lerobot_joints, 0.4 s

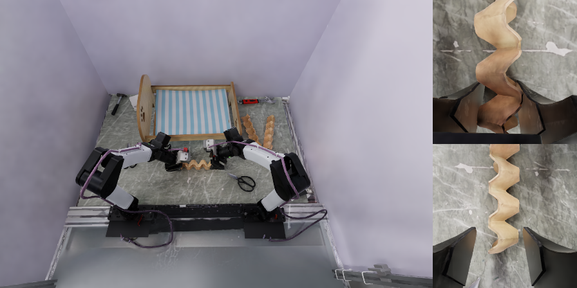R joints 31 89 49 -19 -44 -51, 237 -50 74, -4 78 -62, 100 7 3, 62. L joints -25 89 40 -17 36 58, 235 108 20, 4 -68 -73, -100 0 -5, 42. Camera -193 -20 974, 51 -5 -86, 0 -100 6
{"right_j1.pos": 30.6, "right_j2.pos": 89.3, "right_j3.pos": 49.1, "right_j4.pos": -19.2, "right_j5.pos": -43.6, "right_j6.pos": -51.1, "right_grip.pos": 72, "left_j1.pos": -25.3, "left_j2.pos": 88.8, "left_j3.pos": 39.7, "left_j4.pos": -17.0, "left_j5.pos": 36.0, "left_j6.pos": 57.6, "left_grip.pos": 49}

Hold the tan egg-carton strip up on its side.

{"right_j1.pos": 32.3, "right_j2.pos": 94.9, "right_j3.pos": 47.6, "right_j4.pos": -10.8, "right_j5.pos": -42.0, "right_j6.pos": -50.7, "right_grip.pos": 71, "left_j1.pos": -25.3, "left_j2.pos": 89.1, "left_j3.pos": 39.6, "left_j4.pos": -17.7, "left_j5.pos": 35.5, "left_j6.pos": 57.8, "left_grip.pos": 46}
